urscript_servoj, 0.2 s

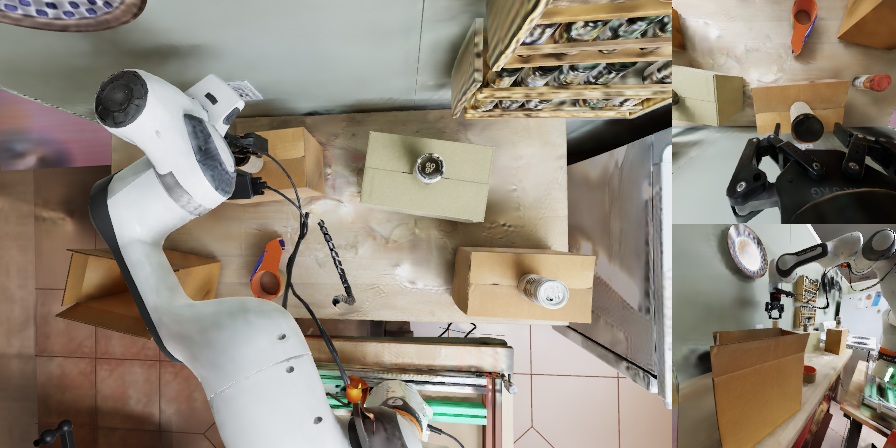R joints 18 18 11 -88 -4 107 27, 590 298 304, 1 0 -100, -2 100 0, 88. Camera 449 -2 1062, 1 14 -99, 0 -99 -14
servoj([0.3069, 0.3217, 0.1918, -1.5433, -0.0679, 1.8750, 0.4711])
rq_move(0)

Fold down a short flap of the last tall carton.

servoj([0.3416, 0.2622, 0.2170, -1.5544, -0.0572, 1.8160, 0.5502])
